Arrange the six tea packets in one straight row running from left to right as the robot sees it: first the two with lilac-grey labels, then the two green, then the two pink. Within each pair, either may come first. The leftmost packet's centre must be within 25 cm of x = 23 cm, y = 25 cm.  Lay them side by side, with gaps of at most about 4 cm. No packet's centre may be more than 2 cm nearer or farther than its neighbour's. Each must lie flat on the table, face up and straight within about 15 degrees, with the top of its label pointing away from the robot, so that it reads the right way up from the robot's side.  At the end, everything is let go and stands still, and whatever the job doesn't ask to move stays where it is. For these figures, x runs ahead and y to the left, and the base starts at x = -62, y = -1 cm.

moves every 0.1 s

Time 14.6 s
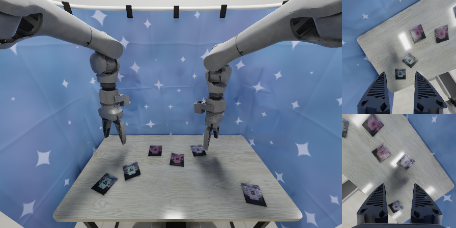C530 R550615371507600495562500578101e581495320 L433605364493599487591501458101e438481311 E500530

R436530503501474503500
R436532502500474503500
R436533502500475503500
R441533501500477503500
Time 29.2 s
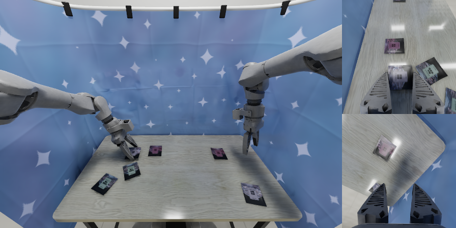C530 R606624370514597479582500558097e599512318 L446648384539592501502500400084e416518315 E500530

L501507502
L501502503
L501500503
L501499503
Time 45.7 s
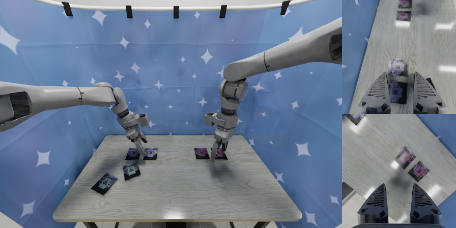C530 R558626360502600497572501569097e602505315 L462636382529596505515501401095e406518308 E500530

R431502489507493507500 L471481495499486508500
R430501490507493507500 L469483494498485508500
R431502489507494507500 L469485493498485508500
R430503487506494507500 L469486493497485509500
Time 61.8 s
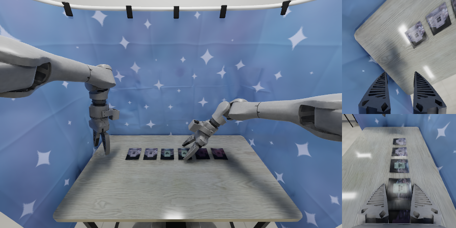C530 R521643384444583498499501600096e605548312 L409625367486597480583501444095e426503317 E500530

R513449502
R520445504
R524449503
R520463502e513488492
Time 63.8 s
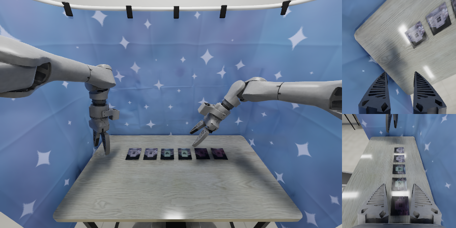C530 R531620385444583499499501600096e613538309 L409625367486597480583501444095e426503317 E500530

done
